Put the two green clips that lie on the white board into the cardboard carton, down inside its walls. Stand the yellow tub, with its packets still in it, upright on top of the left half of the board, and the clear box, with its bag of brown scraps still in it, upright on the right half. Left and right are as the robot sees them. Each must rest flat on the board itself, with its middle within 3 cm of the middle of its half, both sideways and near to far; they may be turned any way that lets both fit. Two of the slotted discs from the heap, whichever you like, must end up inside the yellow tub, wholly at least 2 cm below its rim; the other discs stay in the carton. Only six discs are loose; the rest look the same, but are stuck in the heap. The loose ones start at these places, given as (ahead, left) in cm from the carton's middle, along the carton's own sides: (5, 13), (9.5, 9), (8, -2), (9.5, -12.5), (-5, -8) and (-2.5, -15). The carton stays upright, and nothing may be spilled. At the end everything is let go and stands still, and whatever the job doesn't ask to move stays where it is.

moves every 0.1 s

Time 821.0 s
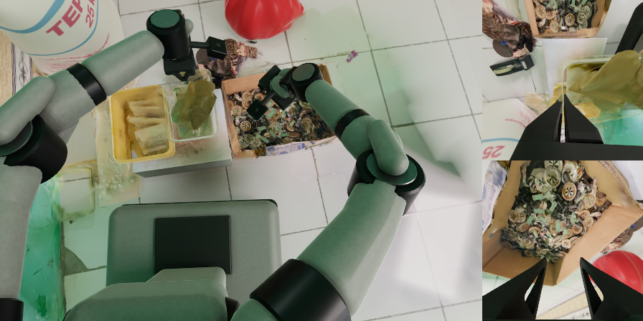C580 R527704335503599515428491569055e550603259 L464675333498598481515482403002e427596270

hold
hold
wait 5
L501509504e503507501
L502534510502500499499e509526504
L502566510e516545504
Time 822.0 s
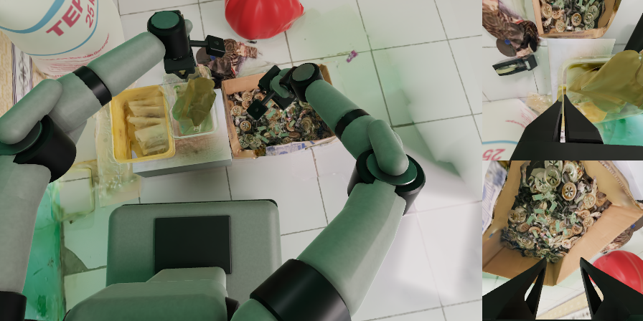C580 R527704335503599515428491569055e550603259 L463682337498599484517484403002e428602270

L503589498e521557501
L504588484496501500499e521552497
L507561481496501500499e516535496
L508527488e508515497
L508502501
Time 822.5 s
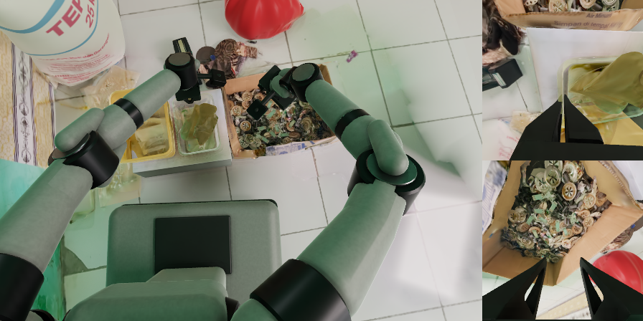C580 R527704335503599515428491569055e550603259 L462711332497598479517480404002e435620270

L505499501
L503499502
L502499502
L502500501
L502500501
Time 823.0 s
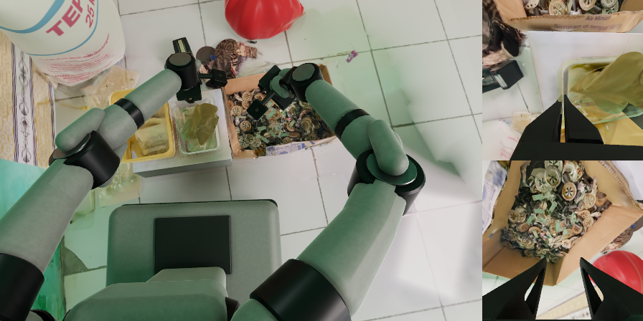C580 R527704335503599515428491569055e550603259 L463711333498598480517480403002e435620270

L502500500
hold
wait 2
L501500500500500500525
L500500500500500500525
L500500500500500500517
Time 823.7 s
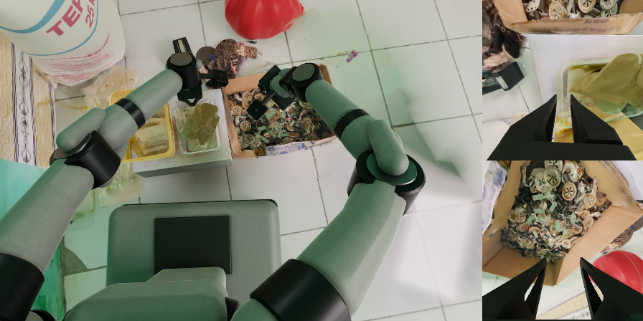C580 R527704335503599515428491569055e550603259 L464711333498598480516481403024e435620270

hold
hold
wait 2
L500492500
L500484500
L499463502
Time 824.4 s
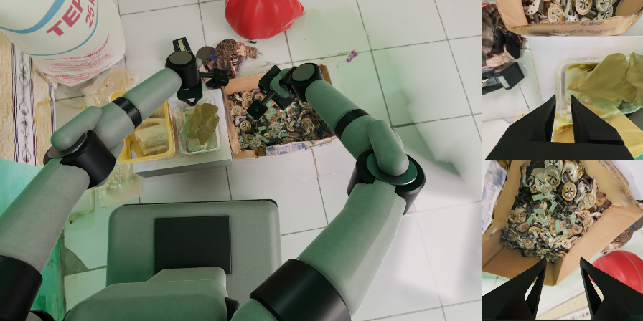C580 R527704335503599515428491569055e550603259 L464707332498598480515480403025e433617270

L498447502
L492441501501500500519
L485443498501499501519
L473450491500498501540
L466454487500499501540
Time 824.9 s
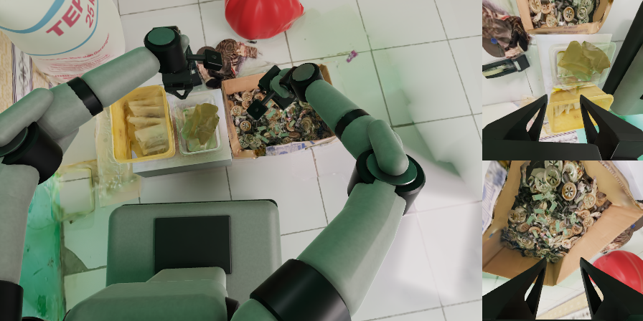C580 R527704335503599515428491569055e550603259 L460681329499598480514481403065e419603269

L475473491500499501534
L487490499500498501516e494488497
L499500498499499501506e502495500
hold
hold
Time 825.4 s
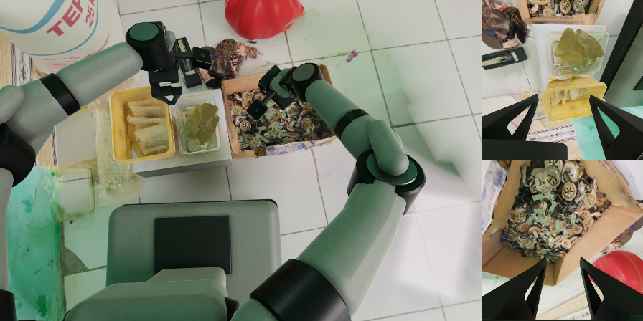C580 R527704335503599515428491569055e550603259 L455676327498598480515480403089e414598267

hold
hold
L489501501501499501500e495498498
L461505503501497503500e484492494
L423508504502494506500e471483487
L390506503504490508500e461475478
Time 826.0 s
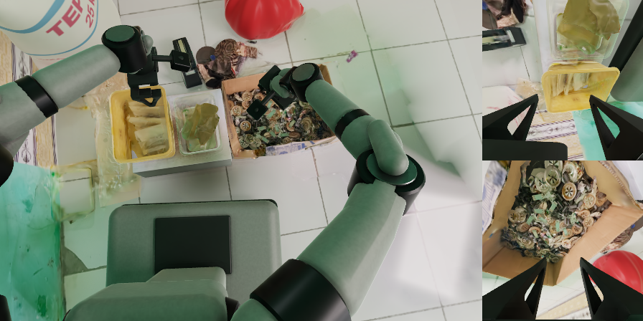C580 R527704335503599515428491569055e550603259 L436680327493598481520483404089e407593263

L370499497505486507500e455469470
L365491488507482505500e455467462
L372485480509480502500e458469458
L391483474510481500500e465473458
L417484475509484500500e475479464
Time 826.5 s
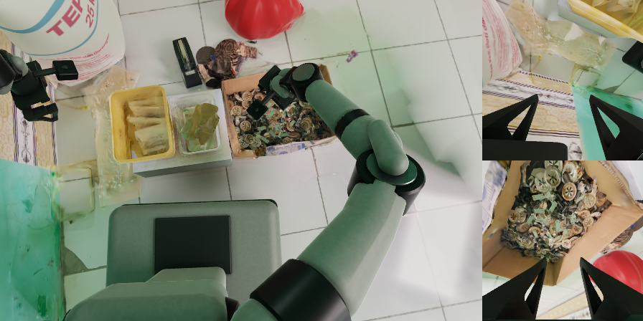C580 R527704335503599515428491569055e550603259 L375677314491599490549496413089e388580245

L452488484506490499500e486487477
L485494496503497499500e495495490
L501497502
L504500501
L504500501
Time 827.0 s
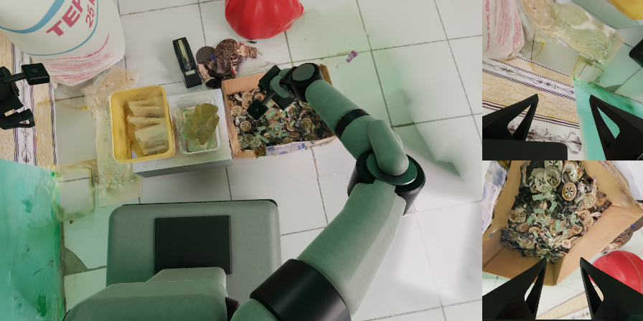C580 R527704335503599515428491569055e550603259 L366674311491599493554499416089e385578240

L504500501
L503500501
L502500501
hold
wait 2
R516513497497510502500e501509500
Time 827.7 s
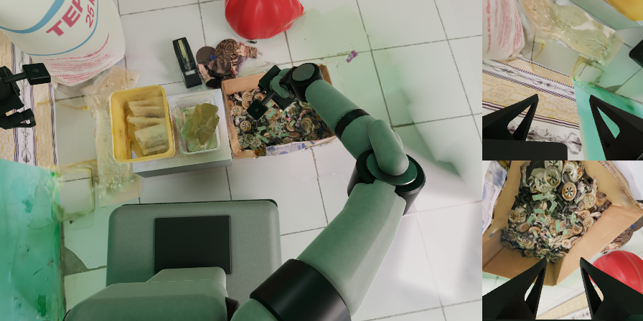C580 R527705335502599515430491570055e551605258 L367674311491599493554499416089e385578240

R552543484492534506500e504526497
R585571463487553505500e506540494
R577568451487545502500e506536492
R533536467492520501500e504518494
R501506494498504501500
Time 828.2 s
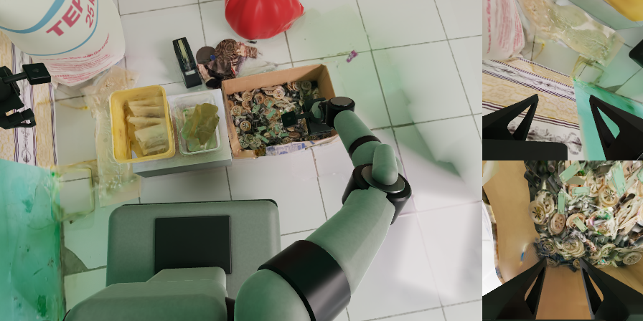C580 R558728320502600498482502598055e553617256 L367674311491599494554499416089e385578240

R488494511
R494496506
R498499501
hold
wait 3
R499505501
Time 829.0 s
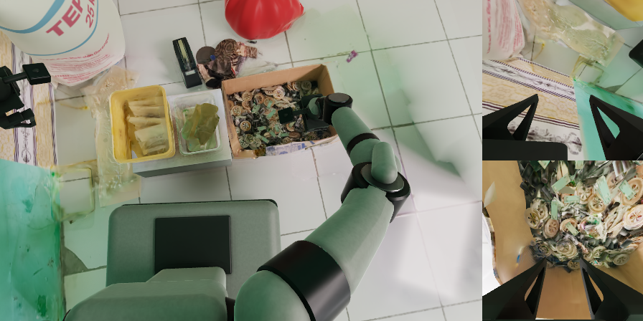C580 R556727323501600499482501598055e552617256 L367674311491599494554499416089e385578240

R499511501
R498512501
R498516496
R497517498
R497514500
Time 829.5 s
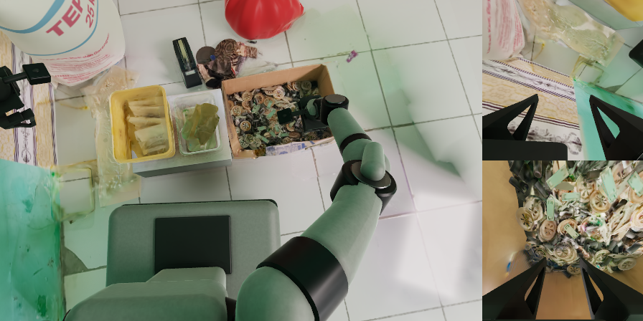C580 R556732323502600498483502599055e550621258 L367674311491599494554499416089e385578240

R496513500
R496512500
R497511500
R497510500
R497507500
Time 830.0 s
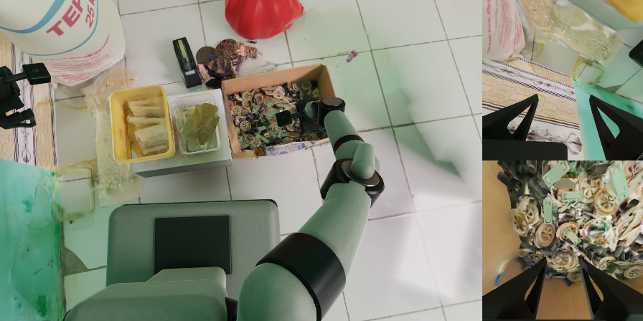C580 R556736323502600498483502598055e547625259 L367674311491599494554499416089e385578240

R497505500
R498504500501499501495
R499502501502499501495
R499502500501499501490
R499502500501499501490
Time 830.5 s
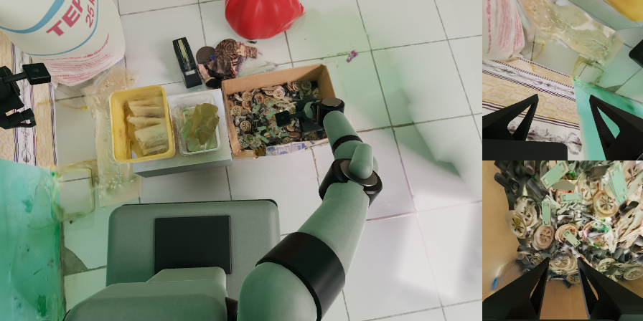C580 R555737323501600499482501598044e546625259 L367674311491599494554499416089e385578240

R499502499501499501490
R499502499501499500490
R499501500500499500490
R500500500500500500490
R500500499500500500495
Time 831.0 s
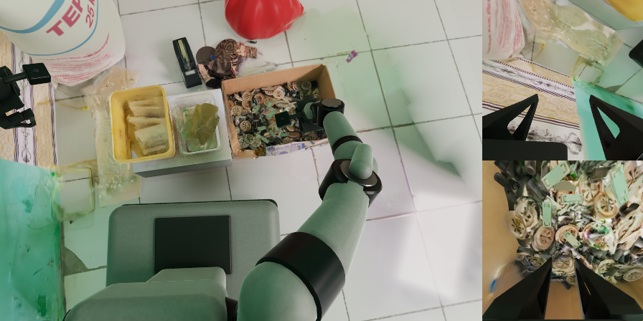C580 R555737323501600500481501598036e547625259 L367674311491599494554499416089e385578240

R500500500500500500495
R500496500500500500495
R500491500500500500505
R499473501
R504457502
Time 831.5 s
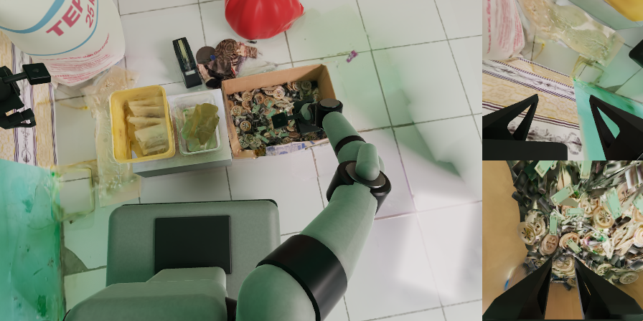C580 R551733321499600499479501598036e550621258 L367674311491599494554499416089e385578240

R506445506
R505444505
R492448501500498499500
R484450501499496500500
R478450501499495501500
